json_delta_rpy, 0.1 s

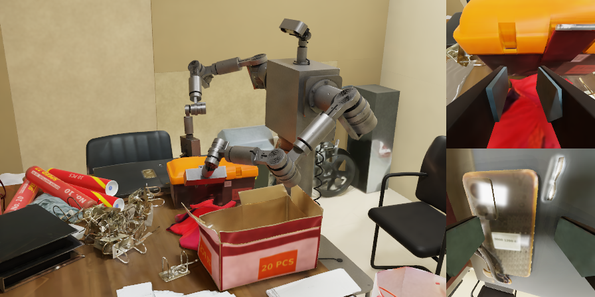R 365 -353 65, -1 15 -99, 9 -99 -15, 81. L 435 19 154, -10 -78 -62, -99 12 0, 33. Camera 942 1680 934, -32 -88 -34, -94 34 0

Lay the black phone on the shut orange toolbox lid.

{"right": {"position": {"x": 0.7, "y": 1.2, "z": 0.0}, "rotation": {"roll": 0.4, "pitch": 0.0, "yaw": 0.0}, "grip": 1.00}}
